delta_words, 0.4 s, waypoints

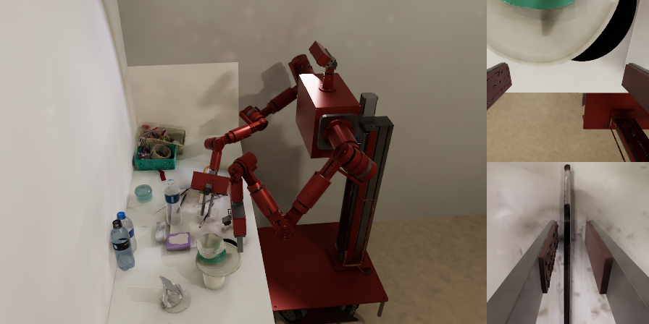R -161 1243 1429, -18 78 -60, -96 0 29, 22. L -17 1125 1152, 3 100 0, -11 0 99, 94. Camera 1260, 0 56 83, 100 0 0

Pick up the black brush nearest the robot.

R up 5 near 2 tipaway 0 close 2 L right 0 tipaway 0
